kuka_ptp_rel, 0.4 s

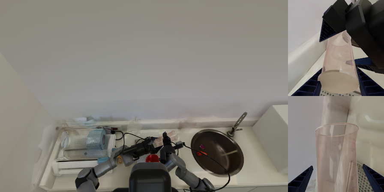R joints -30 -31 29 -135 8 95 36, 473 -169 140, 85 -15 -50, -52 -19 -83, 99. L joints -46 39 -47 -107 50 25 95, 441 -116 145, 43 -87 -24, -90 -42 -12, 61. Camera -86 -21 1191, 69 1 -72, -2 -100 -3

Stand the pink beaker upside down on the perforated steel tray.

R: PTP_REL {A1 -0.67, A2 0.87, A3 -3.38, A4 -3.94, A5 -4.04, A6 5.41, A7 -5.01}
R: GRIP(99.9)
L: PTP_REL {A1 -3.03, A2 2.55, A3 -0.77, A4 -0.26, A5 3.19, A6 2.12, A7 0.78}
L: GRIP(53.9)
